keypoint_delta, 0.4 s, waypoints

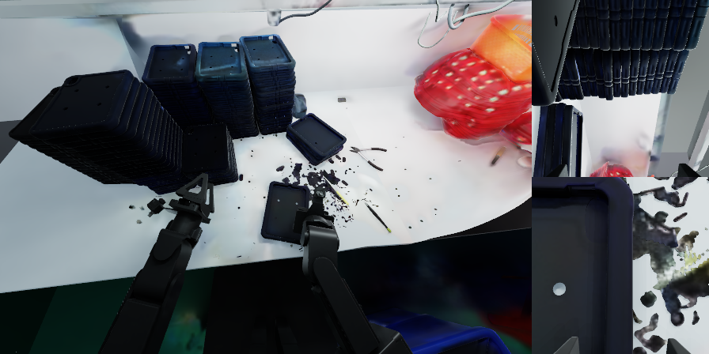R 139 530 174, 11 77 63, 98 1 -18, 39. L -154 388 208, 24 1 97, 1 -100 1, 49. Base. Camera 566, 0 86 50, 100 0 0

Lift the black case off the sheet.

R499505502496495506505496505 L500500500500495500500504500 B500500500
